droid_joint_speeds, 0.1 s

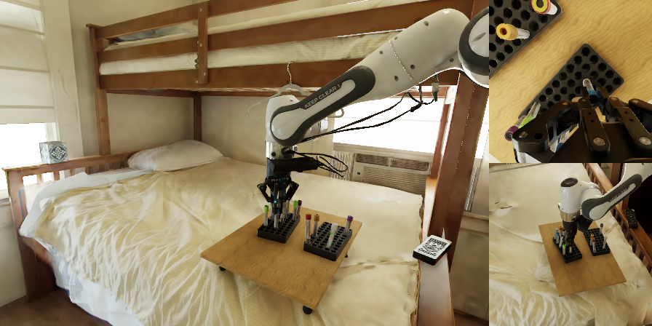R joints -14 29 13 -95 -9 122 31, 671 -27 296, -3 0 -100, 47 88 -2, 16. Camera 194 599 617, 69 -69 -22, -70 -71 3

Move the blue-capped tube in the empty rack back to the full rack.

[0.00, -0.01, 0.00, -0.01, 0.00, 0.00, 0.00, 1.00]
